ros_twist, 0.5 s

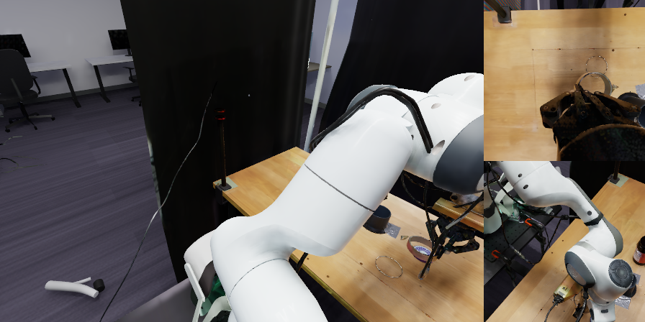R 604 -98 97, -28 -5 -96, -7 100 -3, 4. Camera -148 -168 722, 47 71 -53, 83 -55 0

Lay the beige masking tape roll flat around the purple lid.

twist: {linear: {x: 0.087, y: -0.019, z: -0.027}, angular: {x: -0.02, y: -0.04, z: -0.08}}
gripper: {position: 0.000}
